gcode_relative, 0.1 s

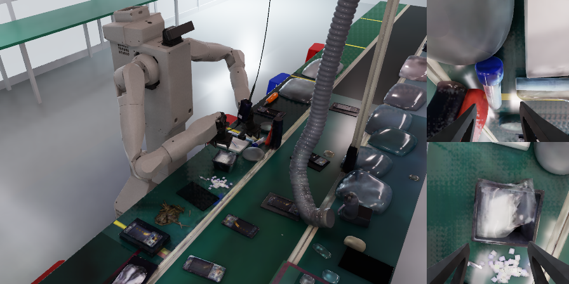R 341 62 148, -7 27 -96, 96 27 0, 65. L 389 356 68, 15 33 -93, -98 18 -10, 48. Camera 1213 -1355 1318, -45 69 -56, 84 55 0

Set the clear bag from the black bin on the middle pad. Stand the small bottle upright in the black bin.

T1 G91 G1 X1.3 Y0.3 Z-2.2 A-0.1 B0.4 C0.1 S65.8
T2 G91 G1 X-1.2 Y-0.4 Z0.1 A0.0 B0.3 C0.0 S48.4
